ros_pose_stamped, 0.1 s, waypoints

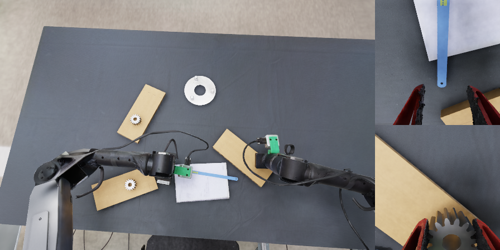R 373 -284 68, 24 -1 -97, -2 -100 0, 42. L 340 79 54, 0 2 -100, -98 18 0, 40. Camera 310 -7 872, 24 1 -97, -1 -100 -1
right_pose: {position: {x: 0.3730, y: -0.2845, z: 0.0683}, orientation: {x: 0.993, y: -0.010, z: 0.121, w: 0.003}}
right_gripper: {position: 0.0422}
left_pose: {position: {x: 0.3398, y: 0.0789, z: 0.0544}, orientation: {x: -0.641, y: 0.767, z: 0.007, w: 0.005}}
left_gripper: {position: 0.0398}

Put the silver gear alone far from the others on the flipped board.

right_pose: {position: {x: 0.3665, y: -0.2703, z: 0.0637}, orientation: {x: 0.992, y: -0.010, z: 0.128, w: -0.001}}
right_gripper: {position: 0.0000}
left_pose: {position: {x: 0.3401, y: 0.0790, z: 0.0544}, orientation: {x: -0.645, y: 0.764, z: 0.004, w: 0.005}}
